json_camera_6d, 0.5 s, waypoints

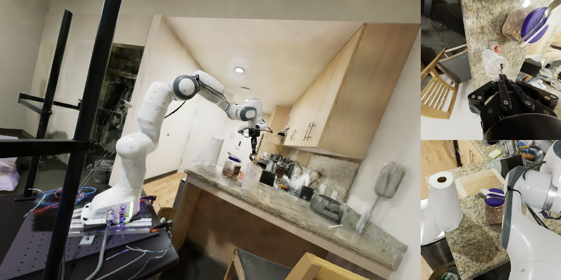R 301 78 948, 7 95 31, 33 -31 89, 3. Camera 344, 30 -95 -8
{"arm": {"position": [0.301, 0.078, 0.948], "rotation": [-0.940, -0.037, 0.339, 0.333, -0.312, 0.890], "gripper": 0.003}}

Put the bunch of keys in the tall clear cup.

{"arm": {"position": [0.308, 0.082, 0.952], "rotation": [-0.939, -0.022, 0.344, 0.337, -0.270, 0.902], "gripper": 0.000}}
